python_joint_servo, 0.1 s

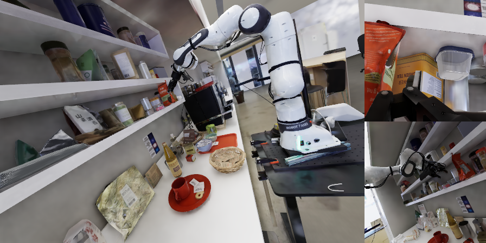R joints -10 -3 -8 -106 25 145 -39, 677 -193 596, 73 2 -68, -8 100 -5, 79. Camera 237 763 547, 41 -89 -20, -88 -32 -36
arm.servo_j([-0.179, -0.056, -0.141, -1.848, 0.428, 2.534, -0.678])
arm.gripper.move(0.079)

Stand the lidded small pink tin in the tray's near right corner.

arm.servo_j([-0.165, -0.093, -0.092, -1.878, 0.290, 2.488, -0.499])
arm.gripper.move(0.088)
